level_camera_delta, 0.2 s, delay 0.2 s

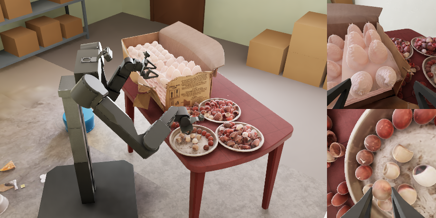R 136 1169 1487, 21 92 32, 21 28 -94, 29. L -48 953 1791, 92 37 13, 14 1 -99, 99. Camera 1217, 0 56 83, 100 0 0

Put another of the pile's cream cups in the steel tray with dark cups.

R497511501500499500513
